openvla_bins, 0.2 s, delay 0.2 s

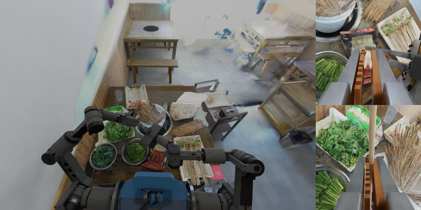R -89 163 859, -58 -17 80, 60 -75 28, 2. L -133 106 790, 50 27 82, 82 15 -55, 4. Camera 1147, 2 -64 -77

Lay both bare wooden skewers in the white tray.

128 128 128 128 128 128 0 128 128 128 128 128 128 73
